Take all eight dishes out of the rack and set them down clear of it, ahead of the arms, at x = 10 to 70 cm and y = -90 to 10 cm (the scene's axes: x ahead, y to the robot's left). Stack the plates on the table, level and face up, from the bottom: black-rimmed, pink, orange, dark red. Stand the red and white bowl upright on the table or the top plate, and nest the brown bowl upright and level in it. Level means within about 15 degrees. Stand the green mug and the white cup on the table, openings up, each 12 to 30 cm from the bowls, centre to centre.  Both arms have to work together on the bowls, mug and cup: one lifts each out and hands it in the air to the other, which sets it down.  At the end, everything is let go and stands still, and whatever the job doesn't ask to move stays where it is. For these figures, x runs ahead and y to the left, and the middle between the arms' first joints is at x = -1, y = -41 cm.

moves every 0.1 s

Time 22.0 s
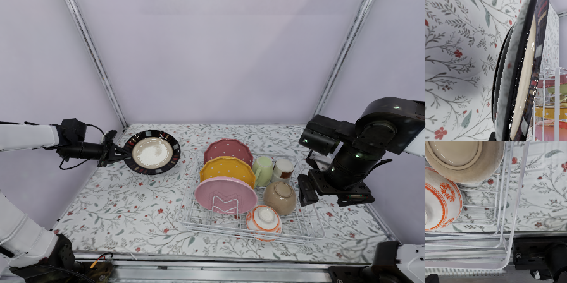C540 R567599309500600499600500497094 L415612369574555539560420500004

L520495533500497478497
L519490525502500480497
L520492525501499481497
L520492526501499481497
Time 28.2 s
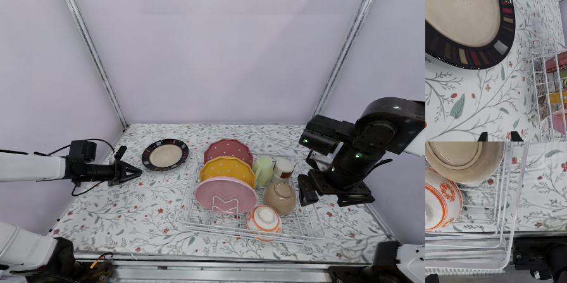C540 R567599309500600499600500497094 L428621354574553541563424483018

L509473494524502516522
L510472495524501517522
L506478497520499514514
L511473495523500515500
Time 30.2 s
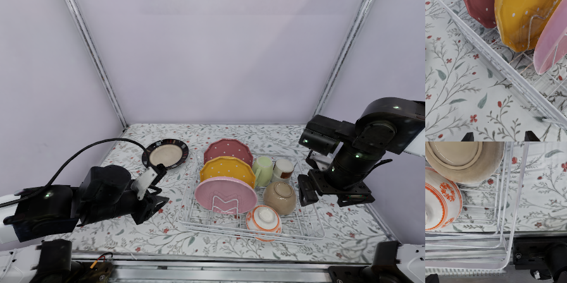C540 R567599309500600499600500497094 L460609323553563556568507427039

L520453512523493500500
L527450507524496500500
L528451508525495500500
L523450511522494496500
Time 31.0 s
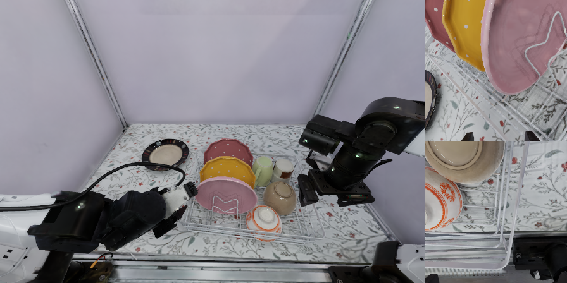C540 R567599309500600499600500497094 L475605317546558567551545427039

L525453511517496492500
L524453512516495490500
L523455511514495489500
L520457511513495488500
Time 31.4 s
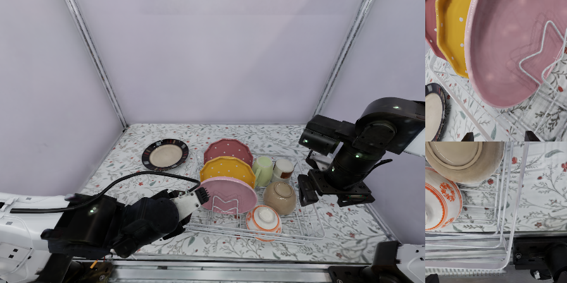C540 R567599309500600499600500497094 L479604316544555570545554429039

L517457511511494487500
L516457511510494486500
L517457511510494486500
L518458511510495486500
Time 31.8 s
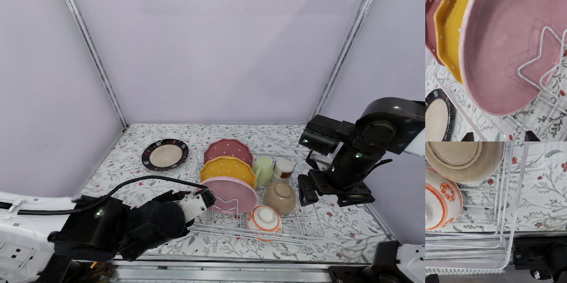C540 R567599309500600499600500497094 L482603316544553572541560431039

L517460511509495486500
L514460511508494485500
L511459511507494484500
L510459511506493483500
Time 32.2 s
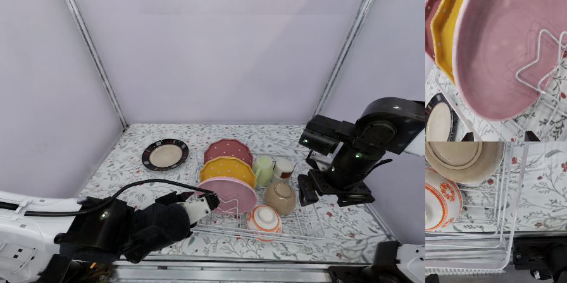C540 R567599309500600499600500497094 L484603316544552573539562432039

L509459512506493483500
L509459512506493483500
L508463511505494484500
L505472508503495487500
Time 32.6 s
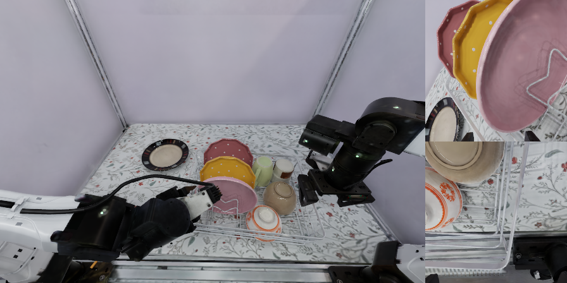C540 R567599309500600499600500497094 L486597317546546576546561436039

L502482505502497491500
L501489503501498495500
L500496502
hold
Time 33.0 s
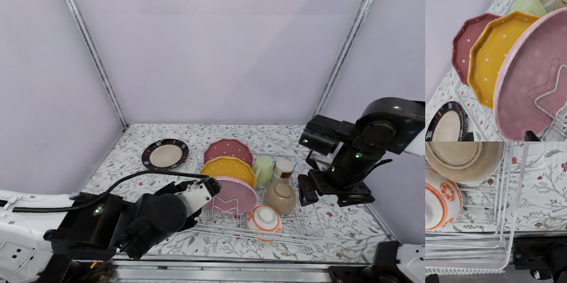C540 R567599309500600499600500497094 L487593318547541578551560438039

L500502500
L500503500
L500503500
L500503500
L500503500
L500503500
L500503499
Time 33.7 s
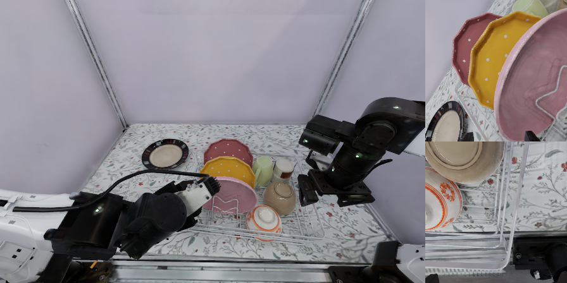C540 R567599309500600499600500497094 L487593318547541578552559438039

L500503499
L500503499
L500503499
L500502499
L500502499
L501502499
hold
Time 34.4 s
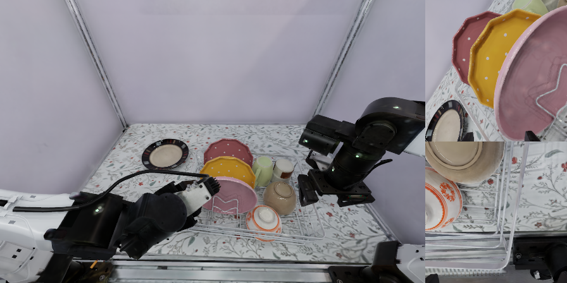C540 R567599309500600499600500497094 L487593318546542578551560438039

hold
L503508509
L505513517500499500500
L506516523
L506517521502499500500
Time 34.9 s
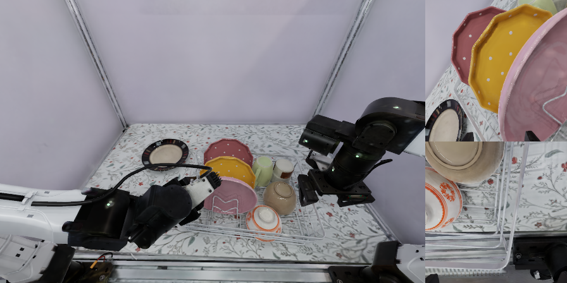C540 R567599309500600499600500497094 L488595323544542579554558439039

L505516515
L503514510
L502513508502502502500
L501512507502502502500
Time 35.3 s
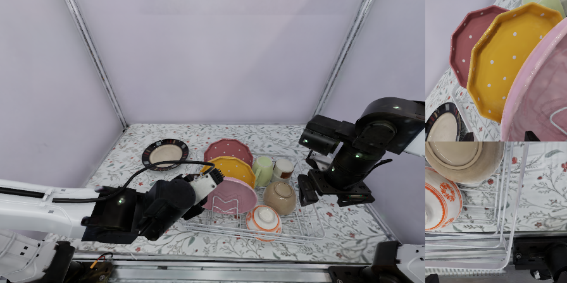C540 R567599309500600499600500497094 L489597327544541580555558440039

L500513507502501502500
L499515507501501503500
L499515508501501503500
L499514507501501503500
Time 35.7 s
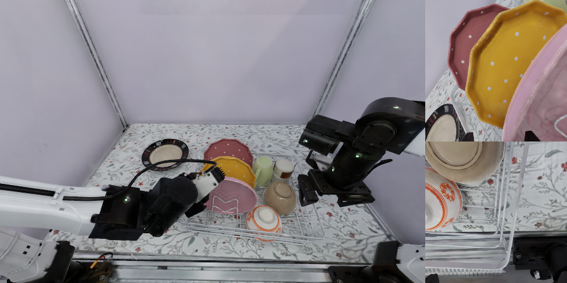C540 R567599309500600499600500497094 L490599330544541580556558440039

L498512504501502502500
L498510501501502502500
L497509499501502503500
L497509499502501503500
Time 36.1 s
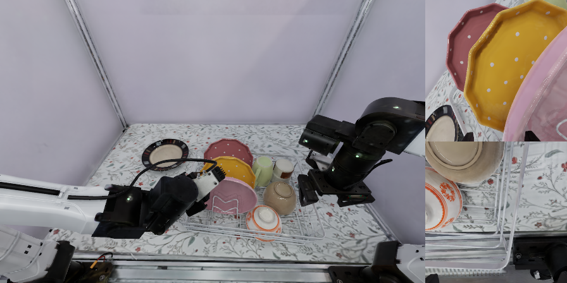C540 R567599309500600499600500497094 L490600330544541580555558440039

L496509499502501503500
L497508499501501503500
L498505500
hold
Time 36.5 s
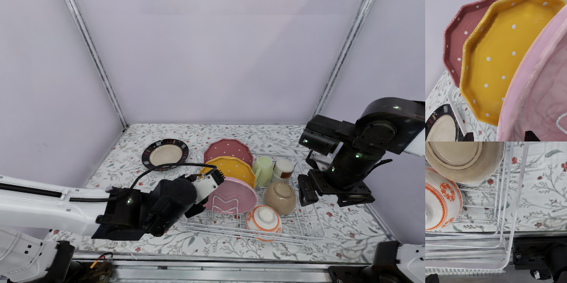C540 R567599309500600499600500497094 L490601330544541580553560440039

hold
hold
hold
hold
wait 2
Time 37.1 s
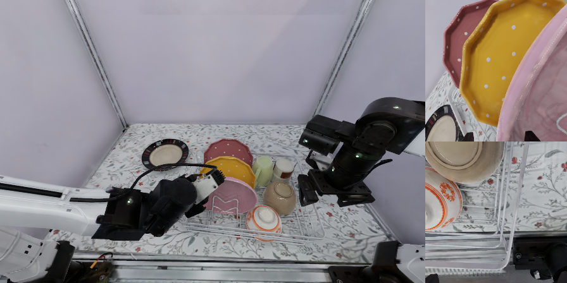C540 R567599309500600499600500497094 L490601330544541580553560440039

L499500500500500500460
L499500500500500500460
L500500500500500500477
hold
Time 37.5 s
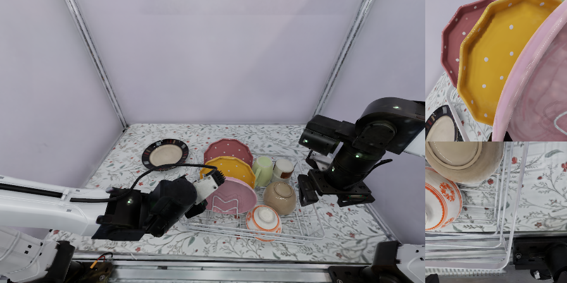C540 R567599309500600499600500497094 L490602330545541579553560439004

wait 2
L499493500506499499496
L499486499511499499496
L498476497515499498496
L498466497518498498496
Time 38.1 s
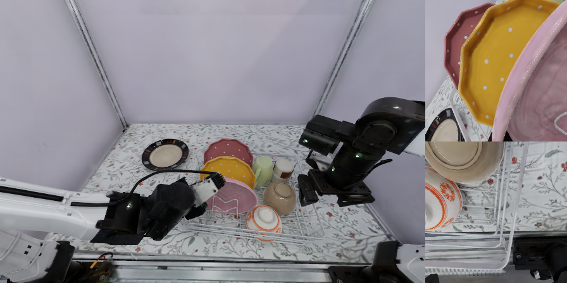C540 R567599309500600499600500497094 L490601329546537581551563442004

L497450500517498497496
L497435502517497496496
L496416506514495493496
L497420506511495490496
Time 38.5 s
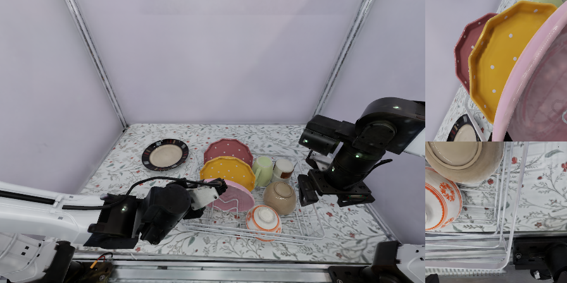C540 R567599309500600499600500497094 L490598328546534582542573446004

L500427506508494486496
L499416507508494484496
L499424507507494483496
L500427507507494483496
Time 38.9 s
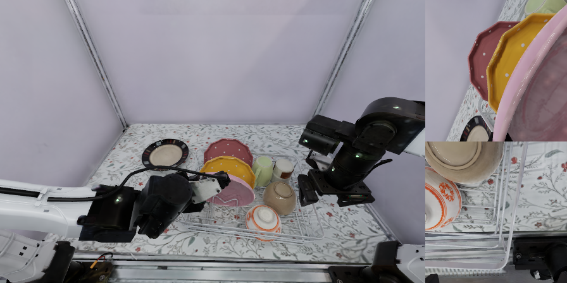C540 R567599309500600499600500497094 L490590328545533583539576448004

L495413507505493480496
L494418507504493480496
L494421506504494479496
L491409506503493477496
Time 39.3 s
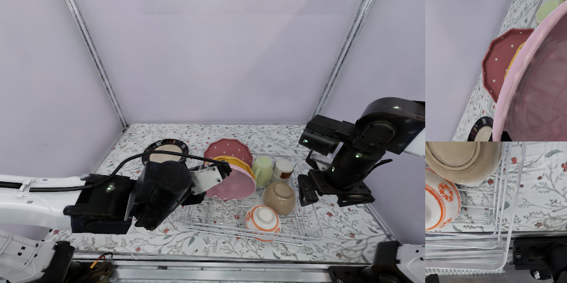C540 R567599309500600499600500497094 L490580329545531584542575449002

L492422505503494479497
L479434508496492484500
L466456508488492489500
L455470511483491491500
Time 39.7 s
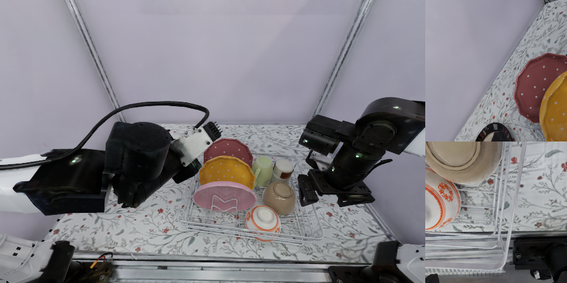C540 R567599309500600499600500497094 L485561333542526587558567452000

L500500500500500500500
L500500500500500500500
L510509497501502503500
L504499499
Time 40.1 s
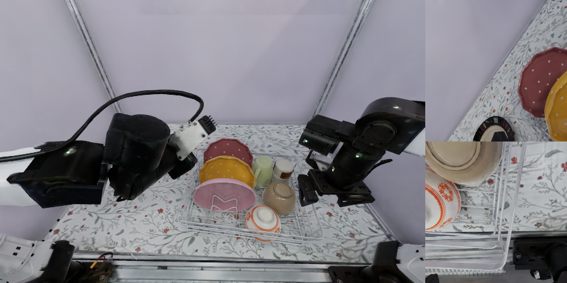C540 R567599309500600499600500497094 L484562334540528587558566452000

L499488498
L499487498
L499487498
L499494485500501499500
L499503472500501501500
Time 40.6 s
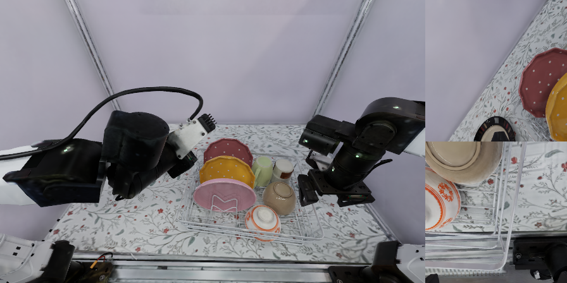C540 R567599309500600499600500497094 L484561333540528587558566452000

L499511465500501503500
L499520461499501504500
L497529465499498506500
L494533470499497506500
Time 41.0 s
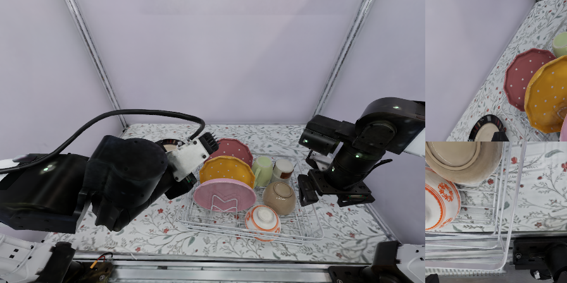C540 R567599309500600499600500497094 L486563322544529585554567449000

L496541473499497508540
L498548478499496509540
L500549482500496509531
L501548489500497509500
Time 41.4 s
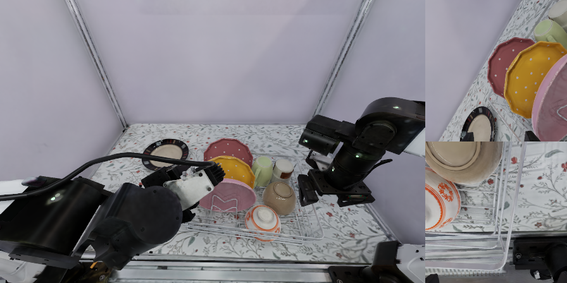C540 R567599309500600499600500497094 L487571314543532584550569448039

L500542496501497507500
L500535501501497505500
L502529502501497504500
L503525502501498503500
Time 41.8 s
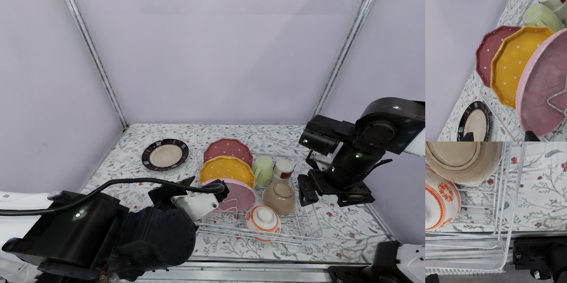C540 R567599309500600499600500497094 L488581312540536584545572448039

L502520501
L501519502
L501518503
L501519504501499503500
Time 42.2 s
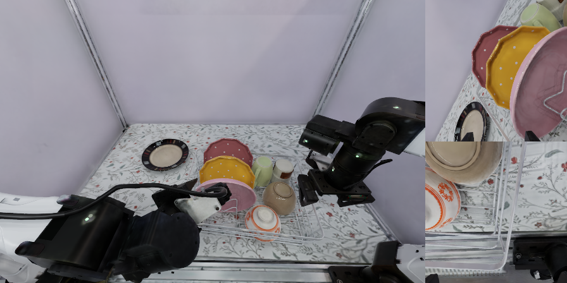C540 R567599309500600499600500497094 L489583312540535584546572448039

L501521506501499504500
L501520506500499504500
L500518505500499504500
L500516502500500504500
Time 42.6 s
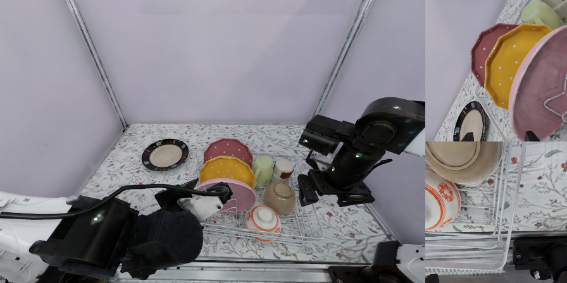C540 R567599309500600499600500497094 L489585314539535585547572449039

L499515501500500504500
L499515501500500504500
L499515501500500504500
L499514501500500504500
